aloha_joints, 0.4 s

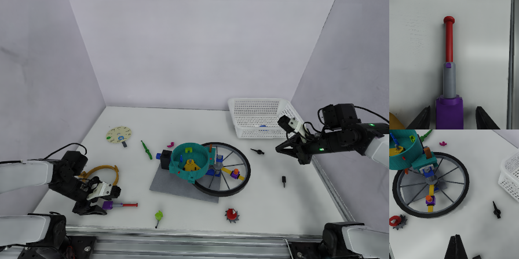R joints 5 61 51 -45 -35 -39, 256 -279 212, 42 62 -67, 83 -56 0, 0. L joints -2 65 20 -40 28 84, 139 318 19, 5 -46 -89, -100 -5 -3, 44. Camera -174 11 666, 75 0 -66, 2 -100 2
[-0.039, 1.136, 0.349, -0.696, 0.484, 1.465, 0.46, 0.088, 1.058, 0.898, -0.793, -0.616, -0.680, 0.00]

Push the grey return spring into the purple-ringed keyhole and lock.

[-0.064, 1.151, 0.345, -0.659, 0.473, 1.425, 0.46, 0.088, 1.058, 0.898, -0.793, -0.616, -0.680, 0.00]
